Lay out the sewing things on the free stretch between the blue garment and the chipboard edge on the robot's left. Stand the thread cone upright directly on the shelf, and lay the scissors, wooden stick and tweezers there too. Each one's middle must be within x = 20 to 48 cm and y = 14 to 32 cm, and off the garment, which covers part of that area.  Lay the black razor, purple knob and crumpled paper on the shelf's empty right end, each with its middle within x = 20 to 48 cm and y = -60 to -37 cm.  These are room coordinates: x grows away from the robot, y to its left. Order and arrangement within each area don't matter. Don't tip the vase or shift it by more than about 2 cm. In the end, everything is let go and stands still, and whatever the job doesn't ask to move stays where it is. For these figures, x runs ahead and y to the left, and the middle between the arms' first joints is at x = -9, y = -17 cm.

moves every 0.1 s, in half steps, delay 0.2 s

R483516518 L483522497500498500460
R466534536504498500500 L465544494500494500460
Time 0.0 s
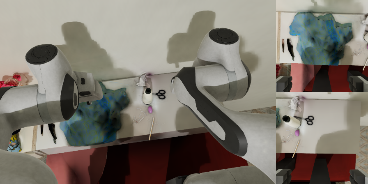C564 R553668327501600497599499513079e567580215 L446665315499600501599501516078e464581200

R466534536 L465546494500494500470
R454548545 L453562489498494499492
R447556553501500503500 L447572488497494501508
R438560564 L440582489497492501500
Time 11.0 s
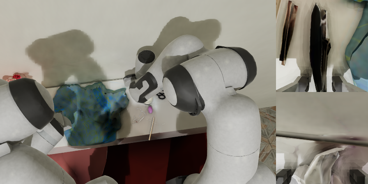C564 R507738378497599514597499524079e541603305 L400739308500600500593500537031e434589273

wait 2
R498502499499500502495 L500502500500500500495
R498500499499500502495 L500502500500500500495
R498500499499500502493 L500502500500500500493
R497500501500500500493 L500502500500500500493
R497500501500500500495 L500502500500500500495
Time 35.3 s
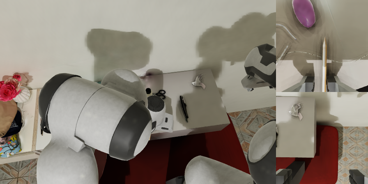C564 R622679337500600499599500513077e565574247 L516739316500600499598499478020e480591278

L507498499502500501495
L504498500502500501495
L501500498500500500495
L500500500500500500496
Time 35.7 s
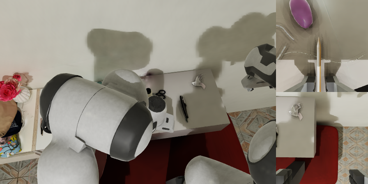C564 R622679337500600500599500513077e565574247 L517739316500600500597500478009e480591278

hold
hold
L497480501500500500509
L498462499
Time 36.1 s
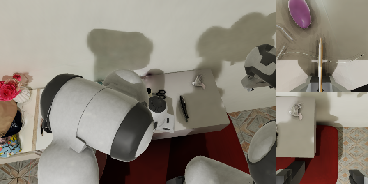C564 R622679337500600500599500513077e565574247 L517739316500600500597500478004e480590277

L498444499
L496428500
L490436497
L486452492
L483470486
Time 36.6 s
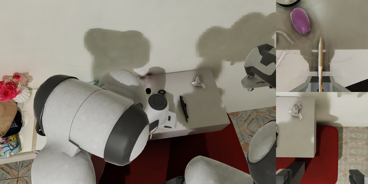C564 R622679337500600500599500513077e565574247 L519733317501600501598499479004e478588275

L484482484
L484486484
L486488488
L487486490
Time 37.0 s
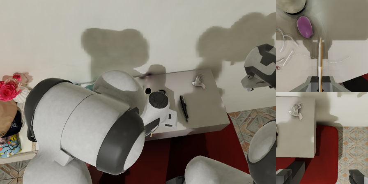C564 R622679337500600500599500513077e565574247 L518731317501600501598499479004e476586272

L492488493
L496492495
L499496497
hold
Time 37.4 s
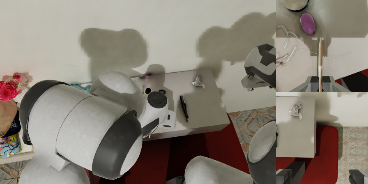C564 R622679337500600500599500513077e565574247 L517730316500600500597500478004e475585270

hold
L501504503
L501504503
L501504503
L501504503
L501504503
L501504503
L503504502
L503504502
L503504502
L503504502
L503504502
L503504502
L502502504
hold
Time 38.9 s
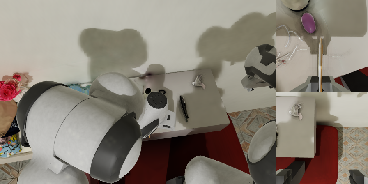C564 R622679337500600500599500513077e565574247 L516729315500600500597500478004e475584269

hold
hold
hold
hold
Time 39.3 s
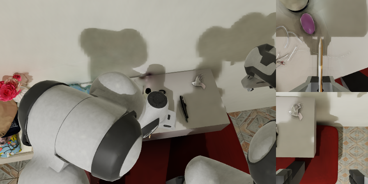C564 R622679337500600500599500513077e565574247 L517730316500600500597500478004e475585270

L493470501
L486442501
L456434500500494500500
L427432502503488502500
L403440497502484504500
L389458492502482504500
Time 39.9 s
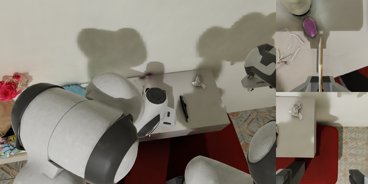C564 R622679337500600500599500513077e565574247 L515724318502600498598498481004e472582266

L387470489502480504500
L390480488502480504500
L417484488502486504500
L418486490503486502500
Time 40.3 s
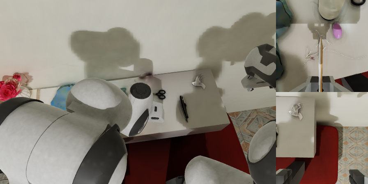C564 R622679337500600500599500513077e565574247 L499721319501600498600499491004e468579259

L414486493503486502500
L403488493504484500500
L422488492504488500500
L419488493506486501500
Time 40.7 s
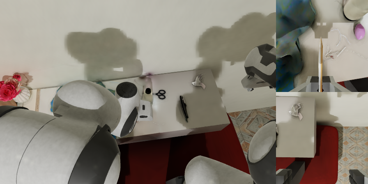C564 R622679337500600500599500513077e565574247 L490721319500600498600500497004e466578257

L417488492506484501500
L407488493506482501500
L426488492506486501500
L423488490504486500500
